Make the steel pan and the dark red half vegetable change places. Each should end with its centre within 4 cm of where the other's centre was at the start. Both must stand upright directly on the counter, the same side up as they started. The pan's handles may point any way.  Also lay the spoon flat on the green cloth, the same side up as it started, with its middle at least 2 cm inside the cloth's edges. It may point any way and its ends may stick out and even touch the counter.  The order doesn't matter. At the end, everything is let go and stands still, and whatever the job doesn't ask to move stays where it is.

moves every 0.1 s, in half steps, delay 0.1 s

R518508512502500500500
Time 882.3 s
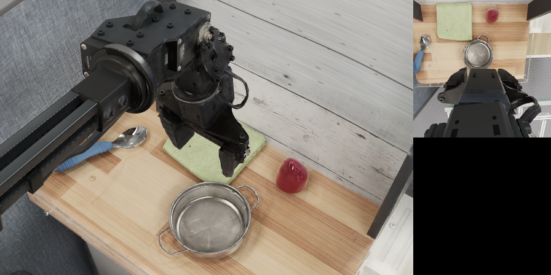C553 R504612329511599503420507560051

R525516523504496504500
R555532544512494499500
R579544557519494494500
R586558562523494491500
R586568562523494491500
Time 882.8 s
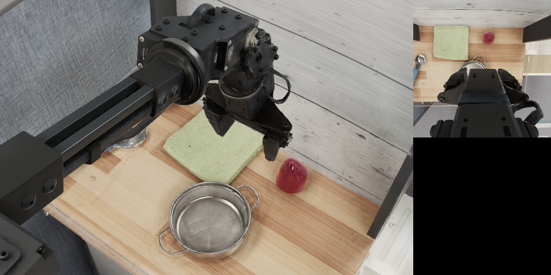C553 R517618339516598513418506556051

R568586550519494494500
R551602536518494496500
R522588518510496503500
R502572502501498508500
R494540499499498506500
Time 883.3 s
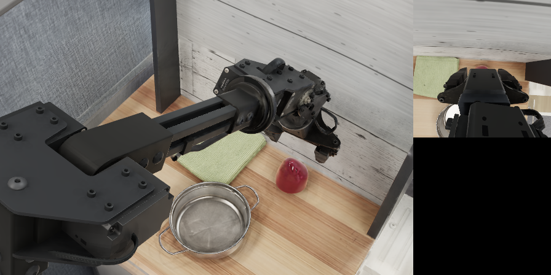C553 R532636350521593529415503552051

R494518497
R492508497
R492504499
R492504499
R492504499
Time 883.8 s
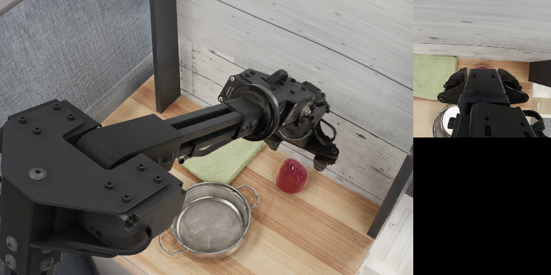C553 R532639349520594529415502552051

R496502498
R496502500
hold
hold
R502518502
R504536504
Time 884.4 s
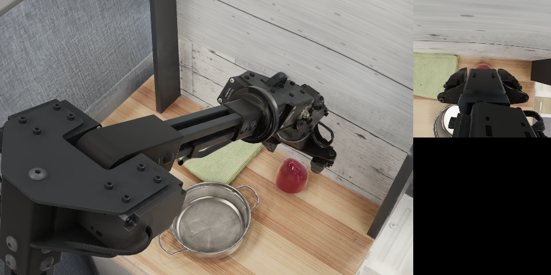C553 R531640350519593530415501552051

R502550502
R500552498
R498542496
R498530496
R500514498
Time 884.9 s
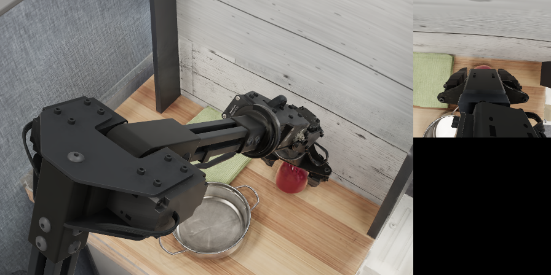C553 R532650350519594530414501552051

R502506498
hold
hold
R500502500500502500492
R500502500500502500492
R500502500498500500484
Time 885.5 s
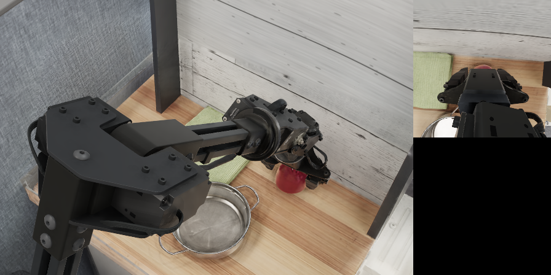C553 R532651350519594530414501552044

R500502500498500500484
R502500500500500500484
R502500500500500500484
R500500500500500500492
R500500500500500500492
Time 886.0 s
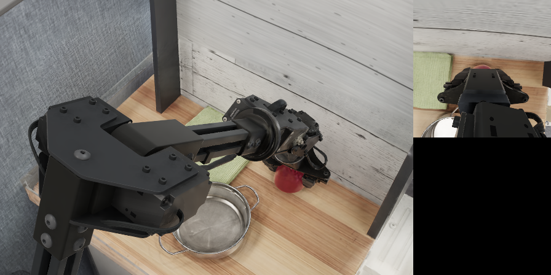C553 R532651350519594529414501552039

R500500500500500500492
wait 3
R500484500
R500466498
R494458464
R492458430
R489470403
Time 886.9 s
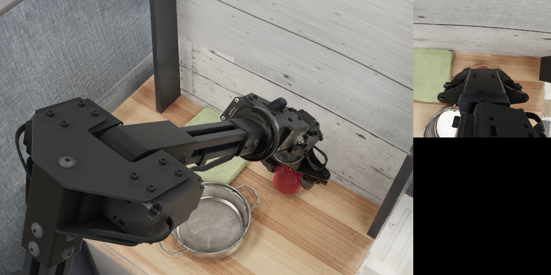C553 R530647343518594528414501551039

R487484391
R488502399
R492510410
R493522442
R496526468
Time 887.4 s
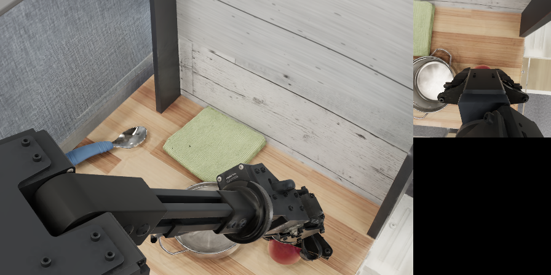C553 R528648321517594528414500551039

R497524490
R500520496
R498514498
R496506496
hold
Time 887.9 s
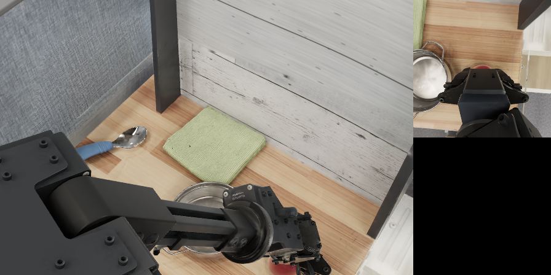C553 R528651320518594530414501551039

hold
R498500498500500500514
R500502498500500500512
R500500498500502500509
hold
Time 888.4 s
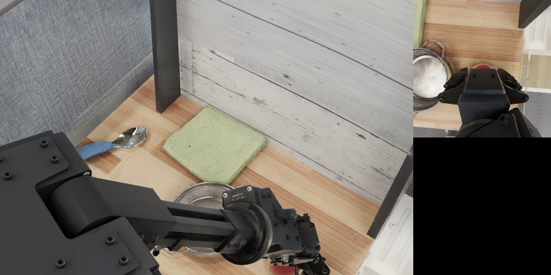C553 R528651320518594529414500551050

hold
hold
R500480500
R500460500
R476440505489520509500
R455422509478544517500
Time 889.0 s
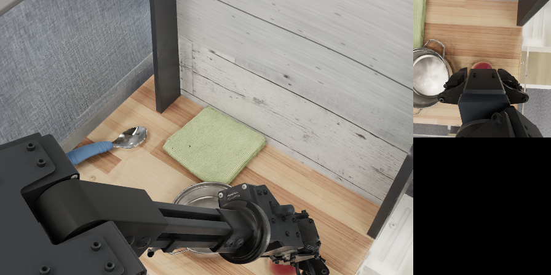C553 R526647317515596523422498562050

R426446523472556521500
R401478534471564530500
R424512525481540524500
R464528518491514511500
R487522508495506505500
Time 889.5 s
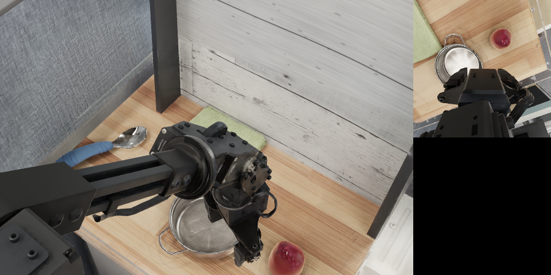C553 R510643321501600501455500589050

R493508505
R496498504
R498498504
R498498504
R499498506
hold
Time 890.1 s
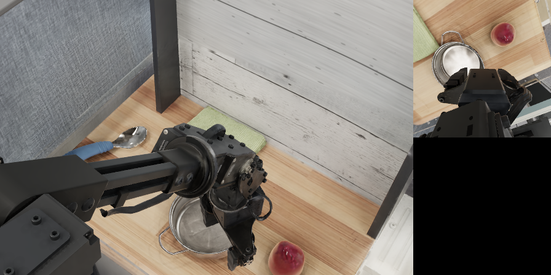C553 R509644321500600499456501590050

hold
hold
hold
R504514502502500500482
R506526501502500500482
R504534498498500500489
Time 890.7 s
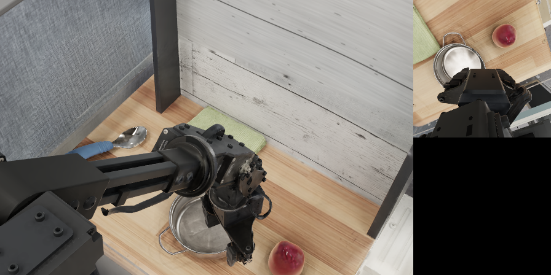C553 R510646323501600501456500590034

R499536494
R500530496
R499524494
R497514492
R497506492
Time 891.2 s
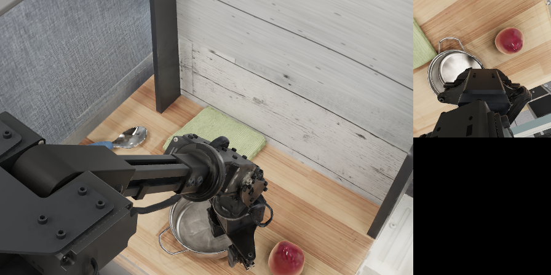C553 R510651323501600501456500590033

R497504492
R497504492
R499504494
R497504494
R499502494
R500502496
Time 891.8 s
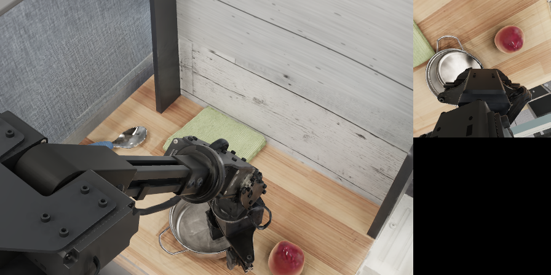C553 R510652323501600500456500590033

hold
hold
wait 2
R500500500500500500468
R498500500500500500468
R500498502502500500481
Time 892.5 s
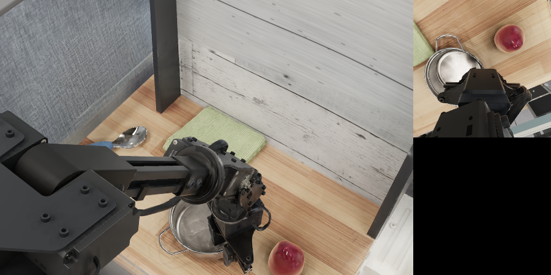C553 R510652323501600500455500589013

R500500500500500500494
R500500500500500500494
R500500500500500500494
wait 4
R500480500
R500460500500504500494
R525452523500544500494
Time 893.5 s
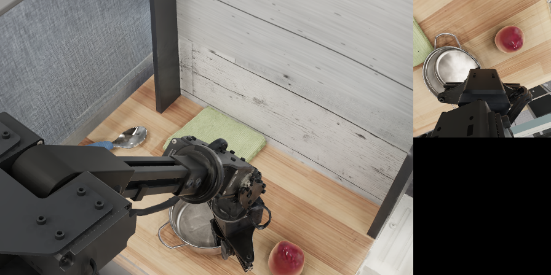C553 R509650322499600499455501590006

R550452547502584500495
R568474563504596496495
R567502561502598496495
R547530537498576500495
R531538521500550498495
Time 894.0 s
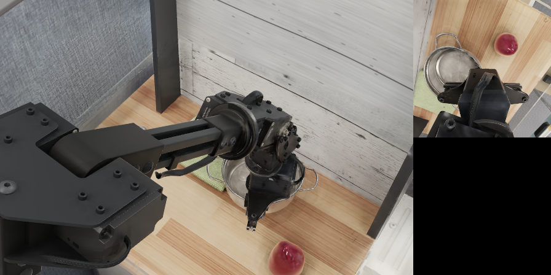C553 R519646334500600501526499596006

R515534508500524498495
R511522507502506498495
R510510501
R508504499
R506502497
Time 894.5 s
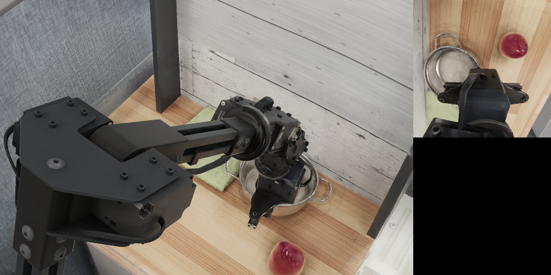C553 R522651336500600501541499591006

R504504498
R504504498
R506502497
R504502498
R504502498
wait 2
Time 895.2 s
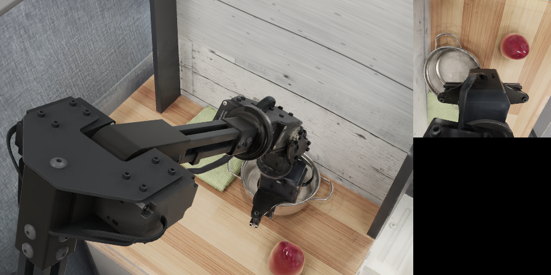C553 R522651336501600502541498591006

R500500498500502500517
R500500500500502500517
R500500500500500500513
R498494502
R500494502
R500496502
